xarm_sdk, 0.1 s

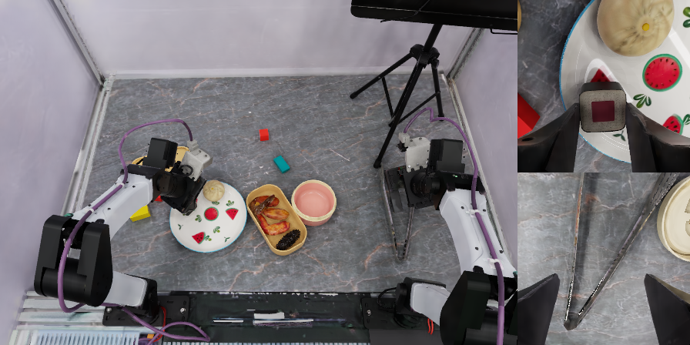R 254 -330 99, 50 5 -87, 22 -97 7, 84. L 272 231 45, 35 -28 -89, -61 -79 1, 41. Camera -169 7 969, 49 3 -87, 1 -100 -3
right.set_servo_cartesian([253.8, -330.3, 98.7, 175.6, -29.6, 14.9])
right.set_gripper_position(850)
left.set_servo_cartesian([271.9, 230.8, 45.2, 179.2, -26.7, -37.5])
left.set_gripper_position(414)

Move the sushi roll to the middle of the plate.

right.set_servo_cartesian([254.0, -330.3, 98.8, 175.5, -29.7, 14.9])
left.set_servo_cartesian([270.8, 214.5, 92.3, 176.4, -28.9, -36.8])
left.set_gripper_position(0)
